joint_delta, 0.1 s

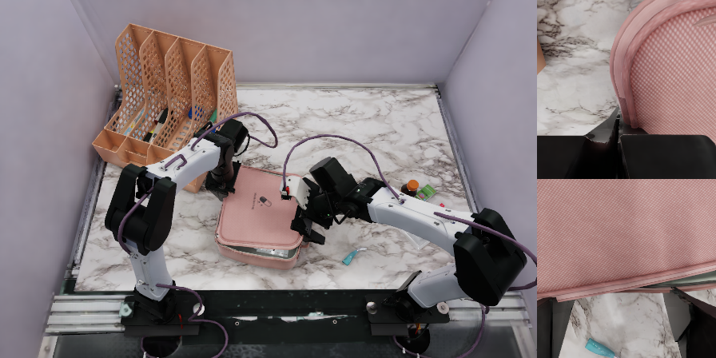R joints 43 82 50 -27 -17 -28, 208 -61 85, 15 55 -82, 97 -25 1, 88. L joints -26 105 74 -50 -4 -11, 300 168 60, 16 0 -99, -26 -97 -4, 0. Camera -172 50 968, 50 -1 -87, -1 -100 1

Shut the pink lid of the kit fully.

R547453439568601665501 L468535548539536592500
